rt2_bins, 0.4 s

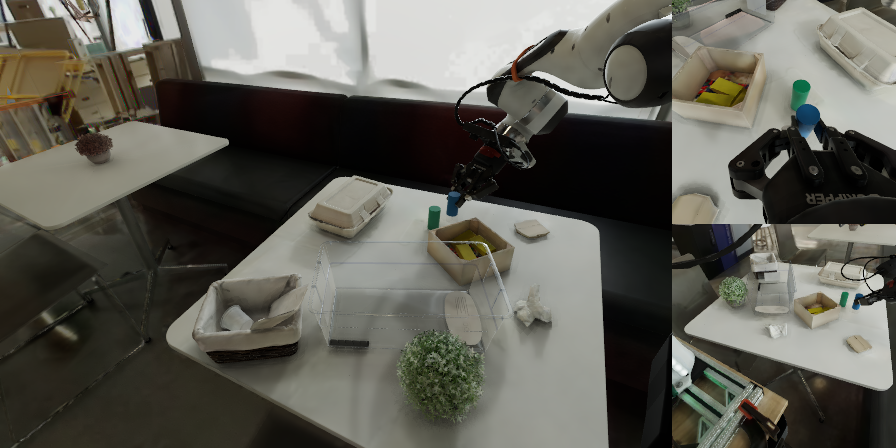R 586 -356 61, 30 70 -64, 92 -39 0, 29. Camera 272 471 573, 55 -62 -56, -77 -63 -7

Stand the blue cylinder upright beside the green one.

0 133 141 119 128 128 128 255
